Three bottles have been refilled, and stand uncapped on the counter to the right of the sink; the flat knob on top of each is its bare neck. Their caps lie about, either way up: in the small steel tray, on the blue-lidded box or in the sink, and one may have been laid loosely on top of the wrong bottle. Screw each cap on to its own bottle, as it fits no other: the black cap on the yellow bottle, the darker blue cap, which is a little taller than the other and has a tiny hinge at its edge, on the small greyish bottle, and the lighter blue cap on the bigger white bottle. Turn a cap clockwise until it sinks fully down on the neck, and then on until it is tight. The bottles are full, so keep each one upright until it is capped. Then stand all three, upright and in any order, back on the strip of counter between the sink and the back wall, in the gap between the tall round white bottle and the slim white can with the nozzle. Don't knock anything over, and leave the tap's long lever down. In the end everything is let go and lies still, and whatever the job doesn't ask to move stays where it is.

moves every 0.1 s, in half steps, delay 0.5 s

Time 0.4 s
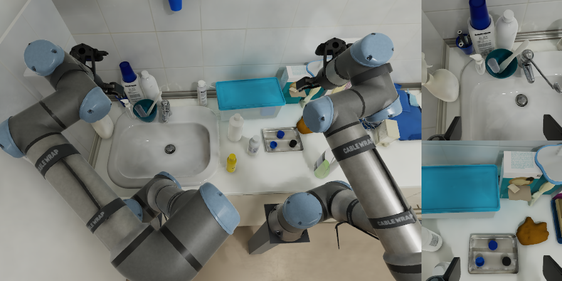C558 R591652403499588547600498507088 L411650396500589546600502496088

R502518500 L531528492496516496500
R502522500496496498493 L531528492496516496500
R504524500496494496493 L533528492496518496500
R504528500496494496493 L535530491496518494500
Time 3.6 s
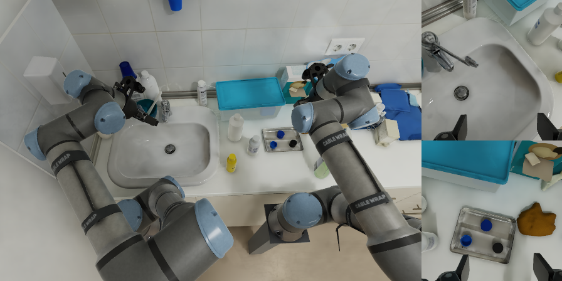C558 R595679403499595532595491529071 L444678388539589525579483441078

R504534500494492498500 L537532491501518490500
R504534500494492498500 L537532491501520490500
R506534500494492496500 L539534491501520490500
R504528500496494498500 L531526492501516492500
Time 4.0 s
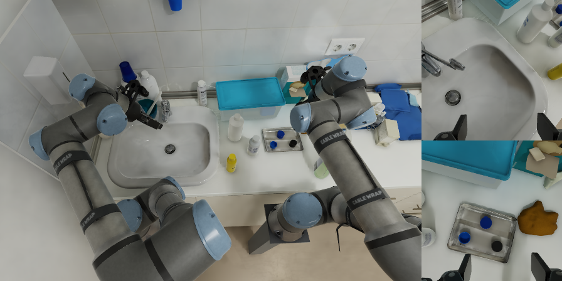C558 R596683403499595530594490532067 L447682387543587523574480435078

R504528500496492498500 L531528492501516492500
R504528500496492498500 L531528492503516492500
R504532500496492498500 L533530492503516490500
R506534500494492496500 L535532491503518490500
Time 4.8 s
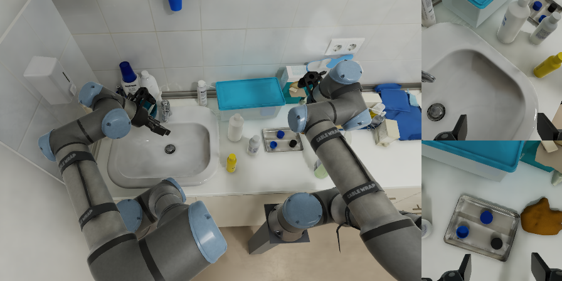C558 R597690403499596526592490539067 L455688385552583517562477425078

R504528500496492498495 L532528494503516490500
R504530500496492498495 L533530492503516490500
R504532500494492498490 L535532491503518490500
R506534500494492498500 L537532491505518488500
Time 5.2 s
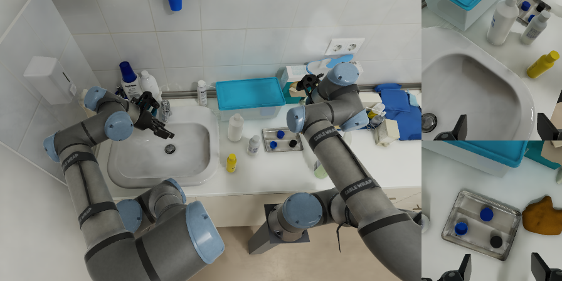C558 R597694403500597524590490542067 L460692384557581514555475420078

R506536500494492498500 L537532491505518488500
R504528500496494498500 L529526492505514490500
R504528500496492498500 L529526492505514490500
R504528500496492498500 L531528492505514490500
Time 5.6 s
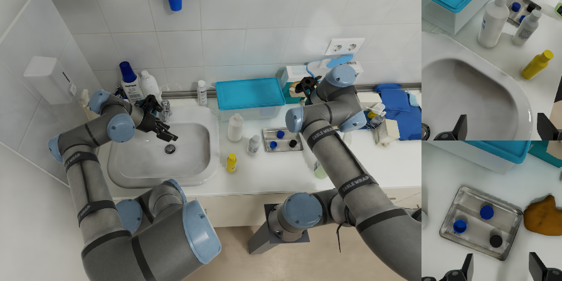C558 R598697403500598522589490545062 L463695383561578512549474417078

R504530500494492498500 L533530492505514490500
R506534500494492498500 L535532491505516490500
R506534500494492498500 L537532491505516490500
R506534500494492498500 L537532491505516488500
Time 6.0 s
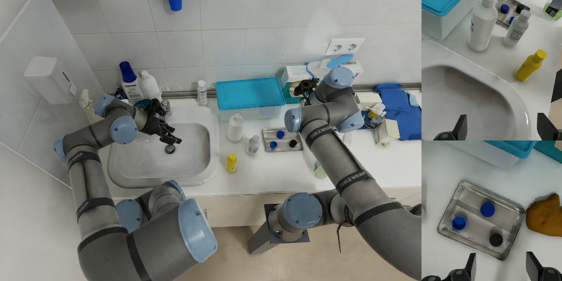C558 R598701403500598520587491548057 L468699382565575509542474413078

R504528500496494498500 L531526492505514490500
R504528500496492498500 L531526492505514490500
R504528500496492500500 L531526492505514490500
R504532500494492500500 L533528492507514487500
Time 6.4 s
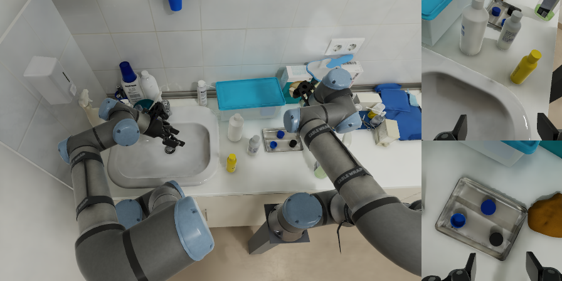C558 R599705403500598518586491551057 L471702381569572507536474410078

R504534500494492500500 L535530491507514487500
R504534500494492498500 L537532491507516487500
R506534500494492498500 L537534491507516487500
R504528500496494498500 L530526494505512490500
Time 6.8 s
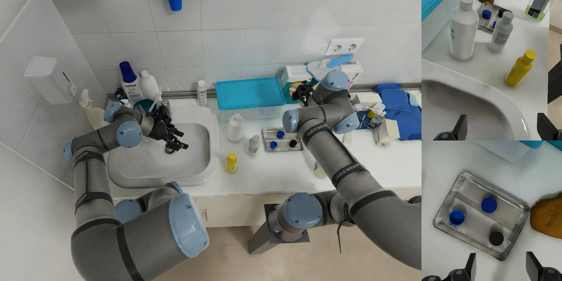C558 R599708403500599516584491554057 L475706381572569504529475408078

R504528500496492498495 L529526492507512489495
R504528500496492498495 L531526492507512487495
R506530500496492498495 L533528492507512487495
R506532500494492498490 L535532491509514487490
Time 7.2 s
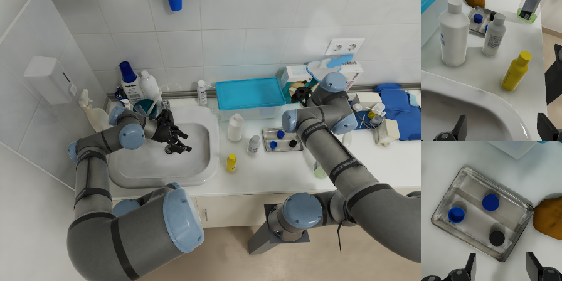C558 R600712403500599513582493557057 L480709380576565501522476405078

R506534500494492498500 L537532491509514485500
R506536500494492500500 L537532491509514485500
R504528500496494500500 L529526492507512489500
R504528500496492500500 L529526492507510489500
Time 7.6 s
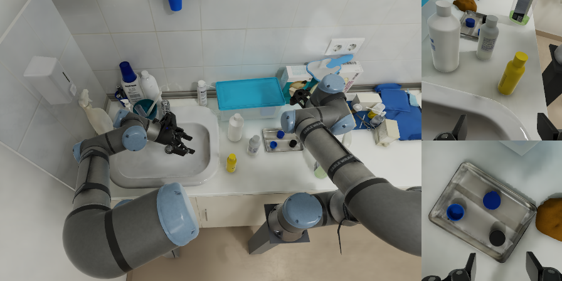C558 R600715403500599512580493559053 L483712379579561499516478404075

R504528500496492500500 L531526492507510487500
R504530500494492498500 L533528492507512487500
R504532500494492498500 L535530491509512485500
R506534500494492498500 L537532491509512485500
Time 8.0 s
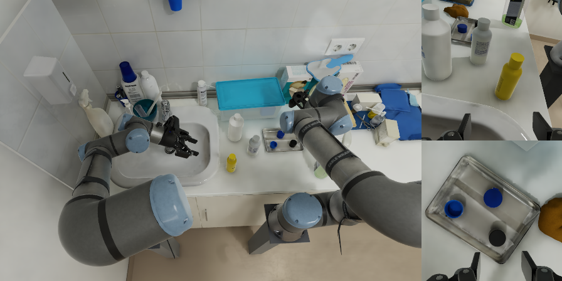C558 R601719403500600509578494562047 L487716378582557497510481402067

R506536500494492498500 L537532489509512485500
R506528500496494500500 L529526492507510487500
R504526500496494500500 L529526492507510487500
R504522500496494500500 L529526492507510487500
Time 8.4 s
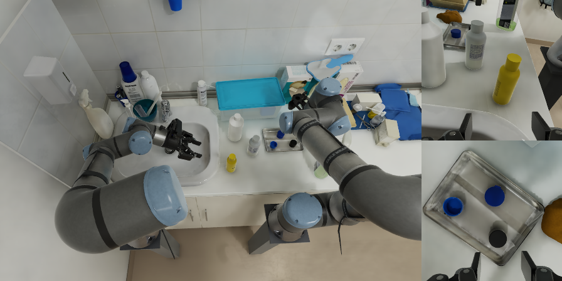C558 R602723403500600507576495565047 L491719377585553495504483401067

R502520500496494500500 L529526492509510487500
R502520500496494500500 L529526492509510487500
R502518500 L528524492509508489500
R502516500 L528522494507508489500
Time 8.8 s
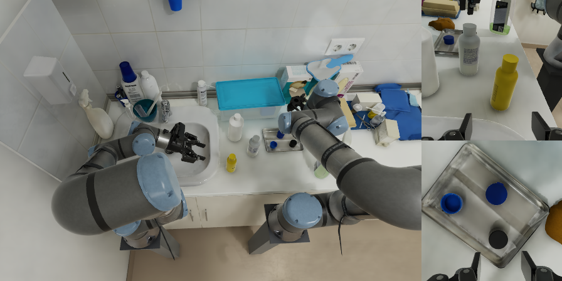C558 R602726403500600505574497567047 L495723376587548493499487401067

R502514500498496500500 L524520494507506491500
R502514500 L522518494505506492500
R502512500 L520518495505506492500
R502510500 L516514495504504494500
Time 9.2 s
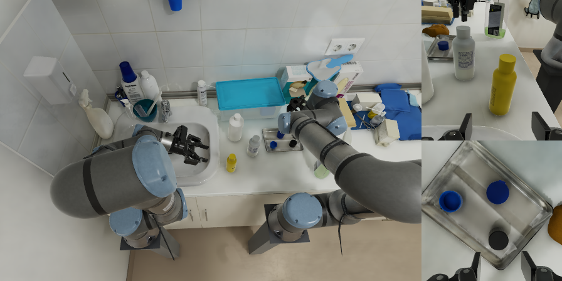C558 R603729403500600503572498569047 L498726375589544491494491401067

R502510500498498500500 L516512495504504494500
R502510500 L514512495504504494500
R502512500498496500500 L514510497504504494500
R502510500 L512510497504504496500
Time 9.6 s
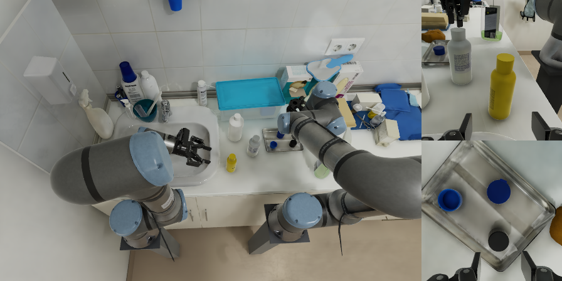C558 R603730403500600503571498570047 L501728375591541490492494401067

R502510500 L512510497504504496500
R502510500 L510510497
R500510500498498500500 L510508497
R500508500 L508508497502502496500
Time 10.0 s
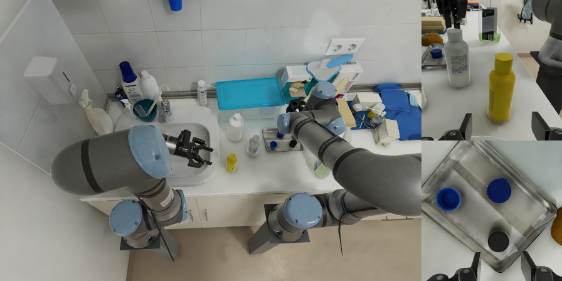C558 R603732403500600502571499570047 L503729374591539489490495401067

R500508500 L508506497
R500506500 L508506497
R502506500 L508506497502502496500
R502506500498498500500 L508506497
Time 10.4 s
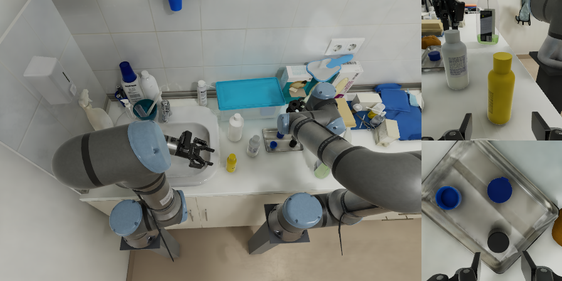C558 R603733403500600502570499571047 L504731374592538488488497401067

R502506500 L508506497
R500506500 L506506498502502498500
R500506500 L506506498502502498500
R500506502 L506506498504502496500
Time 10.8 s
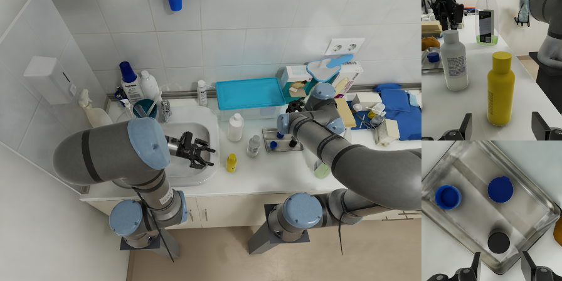C558 R603734403500600501570499572047 L505731374592536488488498401067

R500506502 L506506498
R500504502500498500500 L506506498
L506504498
L504502498
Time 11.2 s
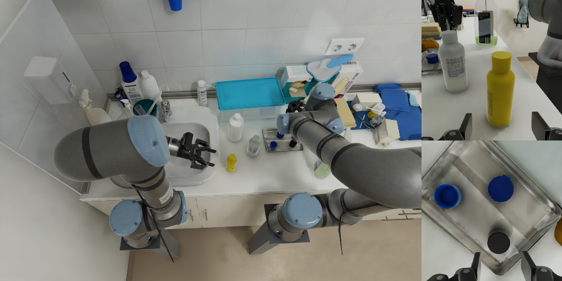C558 R603734402500600500569500572047 L506732374593535487487498401067

hold
hold
hold
R500514500
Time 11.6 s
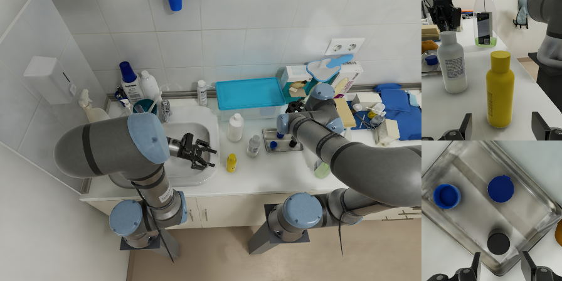C558 R603735403500600500569500572047 L506733373593534487486500401067

R500524500
R500532500
R500536500
R500536500
R500534500
R498532500
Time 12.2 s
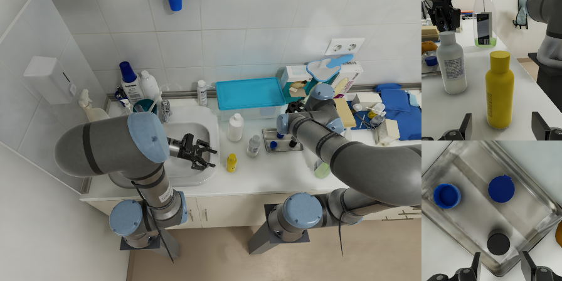C558 R603736403500600500568500573047 L507733373593534487486500401067

R498526500
R498524500
R498522500
R500520500
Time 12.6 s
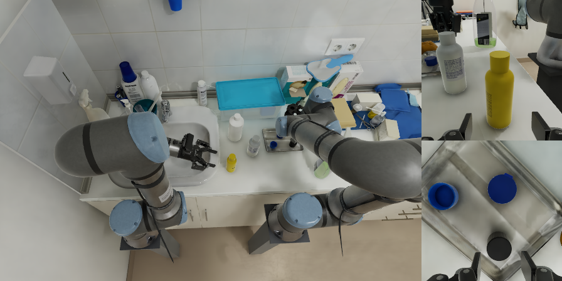C558 R603740403500600500568500573047 L507733373593534487486500401067

R500518500
R500518500
R500516500
R500514500
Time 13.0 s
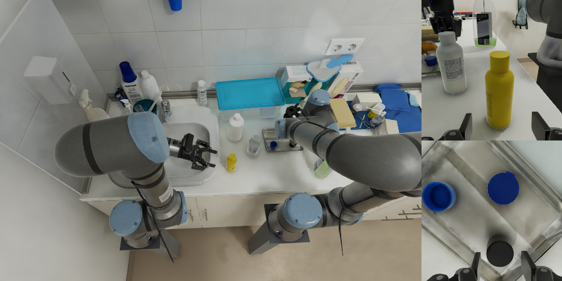C558 R603743403500600500568500573047 L507733373593534487486500401067

R500512500
R500512500
R500510500
R500510500
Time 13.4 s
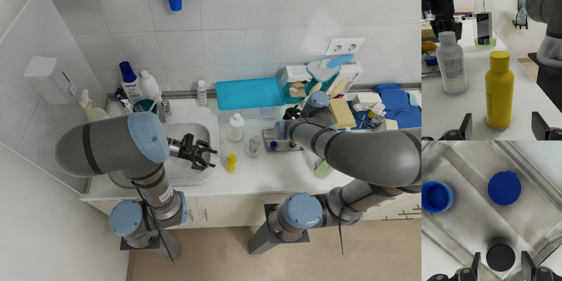C558 R603746403500600500568500573047 L507733373593534487486500401067

R500508500
R500508500
R500508500
R500508500
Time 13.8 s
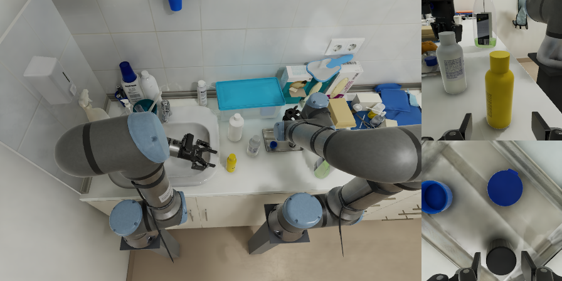C558 R603747403500600500568500573047 L507733373593534487486500401067

R500508500
R500508500
R500508500
R500508500
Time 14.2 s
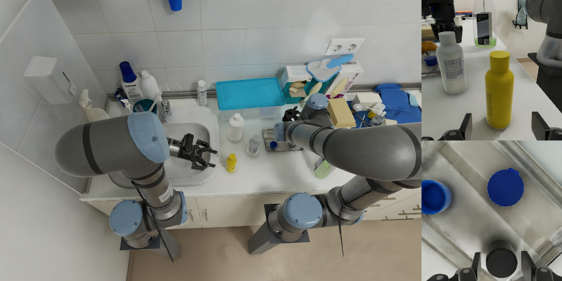C558 R603748403500600500568500573047 L507733373593534487486500401067

R500506500
R500504500
hold
hold
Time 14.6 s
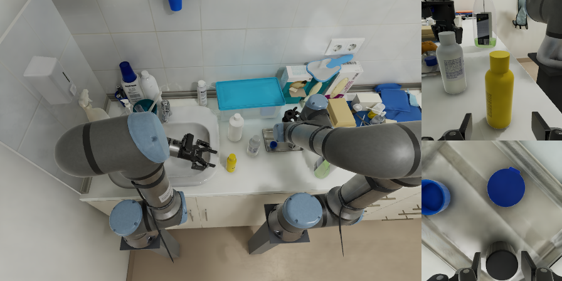C558 R603749402500600500568500573047 L507733373593534487486500401067

hold
hold
R500500500500500500460
R500500500500500500460
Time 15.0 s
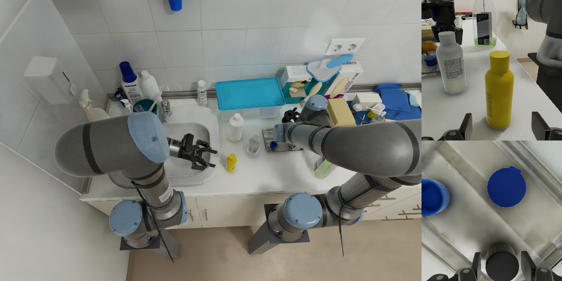C558 R603750402500600500568500573047 L507733373593534487486500401067

R500500500500500500460
hold
R500500500500500500466
R500500500500500500467
R498474500500500500467
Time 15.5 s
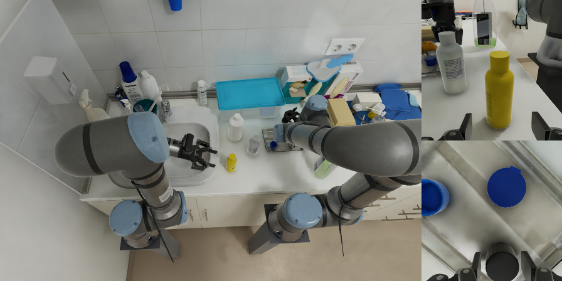C558 R603750402500600500568500573047 L507733373593534487486500401068

R498448500
R469418488
R440396478
R409386464
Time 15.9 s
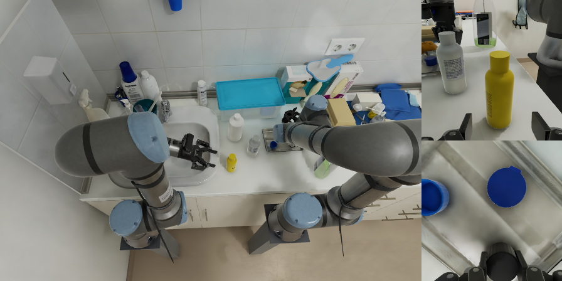C558 R603750402500600500568500573033 L507733373593534487486500401068

R389384456
R374388449
R366392443
R386416452
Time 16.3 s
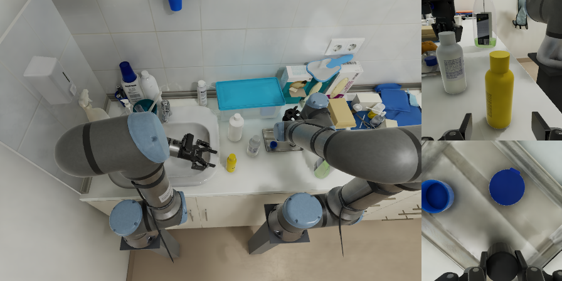C558 R602744402500600500569500573033 L507733373593534487486500401068

R407436461
R430454469
R442466476
R450472479
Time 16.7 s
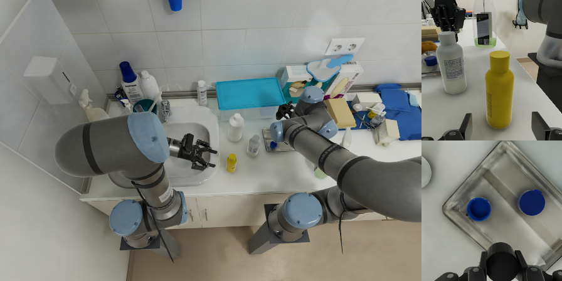C558 R588730396500600500569500573033 L507733373593534487486500401068

R453476483
R455476483
R463480487
R463482487
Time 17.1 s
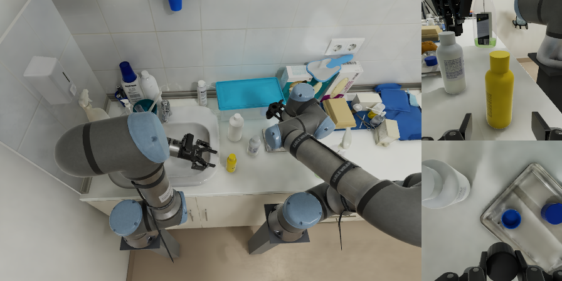C558 R577723391500600500569500573033 L507733373593534487486500401068

R461482487
R459484485
R457484485
R455484483
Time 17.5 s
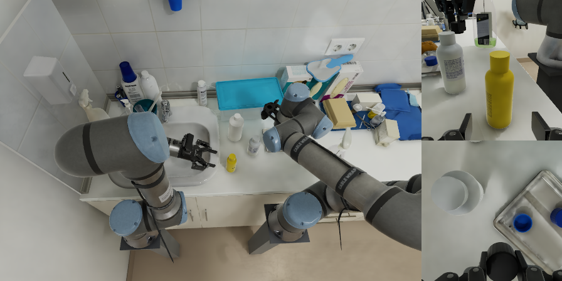C558 R572721389500600500569500573033 L507733373593534487486500401068

R455484483
R453482483
R461484487
R459486487
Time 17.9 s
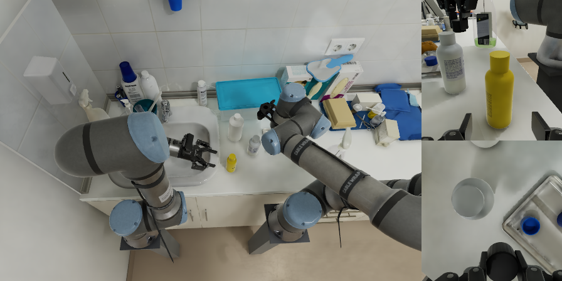C558 R567719387500600500569500573033 L507733373593534487486500401068

R459488485
R457488485
R455488483
R455488483
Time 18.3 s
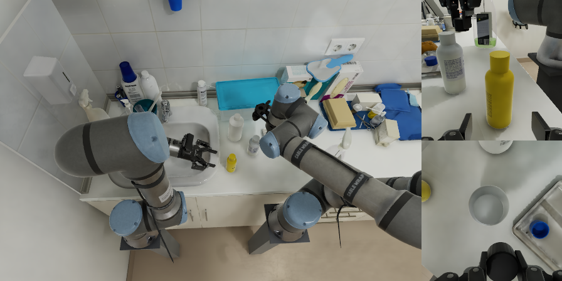C558 R562717385500600500569500573033 L507733373593534487486500401068

R453488483
R453488483
R459488487
R459488487
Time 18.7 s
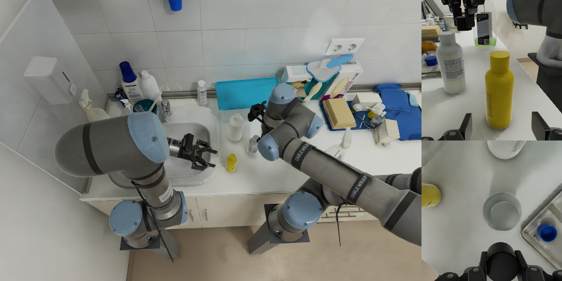C558 R557716383500600500569500573033 L507733373593534487486500401068

R459490485
R457490485
R455492483
R453492483
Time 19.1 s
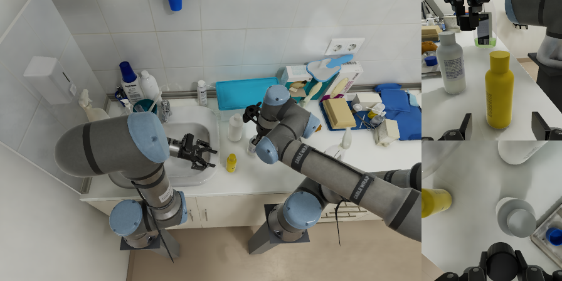C558 R552715381500600500569500573033 L507733373593534487486500401068

R453492483
R453492483
R459492487
R459494487
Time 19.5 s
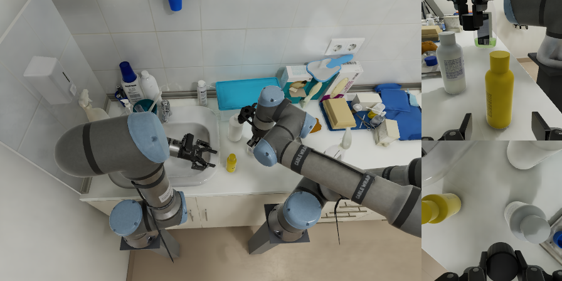C558 R547714379500600500569500573033 L507733373593534487486500401068

R459494487
R457494485
R455494485
R455496485
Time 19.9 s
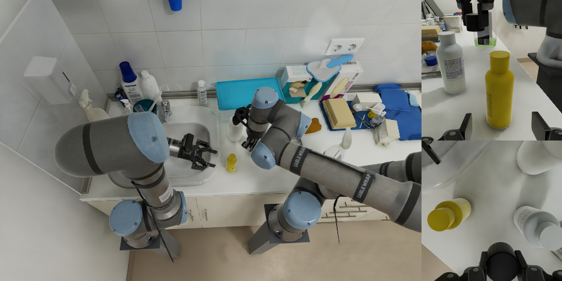C558 R542714377500600500569500573033 L507733373593534487486500401068

R457496487
R461496489
R463496489
R467496490
